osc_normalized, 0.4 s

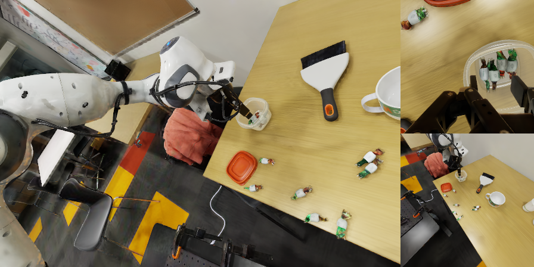R 625 -83 109, -1 -2 -100, 65 76 -3, 46. Camera 239 -514 631, 37 72 -59, 26 -69 -67

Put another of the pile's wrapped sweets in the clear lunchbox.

[-0.336, -0.131, 0.017, -0.001, -0.001, -0.450, -0.05]
